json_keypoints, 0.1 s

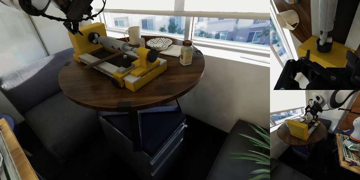R 611 120 193, 55 31 -78, -83 6 -56, 89. Camera 218 -588 370, 54 59 -60, 67 -73 -11
{"arm": {"points": [544.6, 83.2, 286.7, 655.4, 116.7, 224.0, 565.6, 123.3, 163.0]}}

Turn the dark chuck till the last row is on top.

{"arm": {"points": [549.4, 95.0, 268.3, 661.1, 134.3, 210.5, 573.5, 138.1, 146.1]}}
